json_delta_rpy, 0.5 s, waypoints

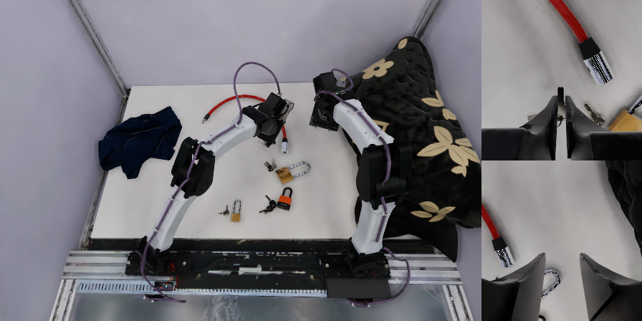R 451 -240 140, 50 -19 -84, -32 -95 3, 41. L 445 -61 68, 45 -30 -84, -56 -83 -1, 8. Camera -163 2 965, 50 5 -87, 2 -100 -4

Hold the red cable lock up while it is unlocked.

{"right": {"position": {"x": 2.5, "y": -2.8, "z": 10.2}, "rotation": {"roll": 0.3, "pitch": -1.0, "yaw": 0.0}, "grip": 0.48}, "left": {"position": {"x": 1.9, "y": -0.5, "z": -1.9}, "rotation": {"roll": -1.0, "pitch": 0.0, "yaw": -1.0}, "grip": 0.00}}
